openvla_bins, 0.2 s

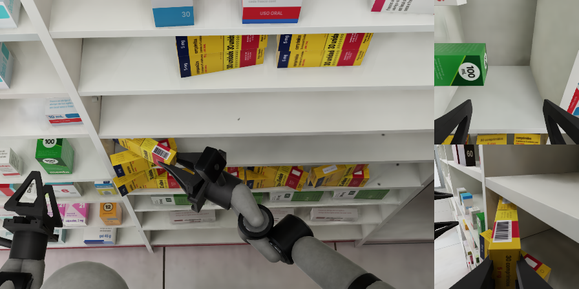R -87 26 934, -88 -44 20, 48 -81 33, 16. L -309 70 950, 6 -92 39, 0 -39 -92, 70. Camera 810, 0 -40 -92

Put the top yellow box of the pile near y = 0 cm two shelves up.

136 143 122 130 126 129 26 128 128 128 128 128 128 196
